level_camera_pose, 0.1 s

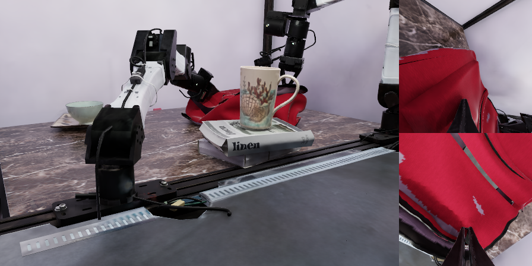R 269 136 1101, -14 99 4, 35 1 94, 8. L 59 170 1241, 70 33 63, 49 -87 -9, 0. Camera 269, 0 25 97, 100 1 0
R567534525486599504535501594008 L515542560570533563549413491000

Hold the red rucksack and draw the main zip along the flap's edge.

R570530523488599501506500600004 L516546559572535560549413493000
